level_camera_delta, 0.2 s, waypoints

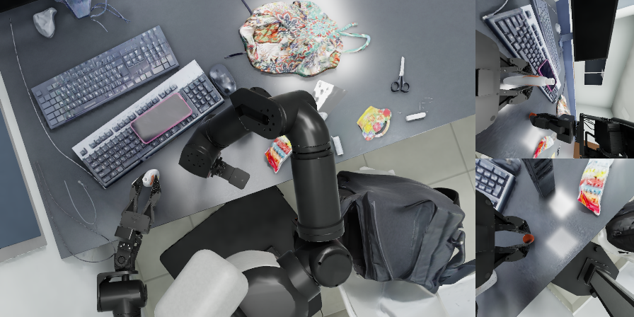R -84 1406 36, 1 100 0, -46 0 -89, 25. L -256 1353 -10, 23 28 93, 97 0 -24, 26. Camera 1432, 0 100 3, 100 0 0

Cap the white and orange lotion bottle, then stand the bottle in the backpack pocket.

R491460499501478500475 L500500500500500500474
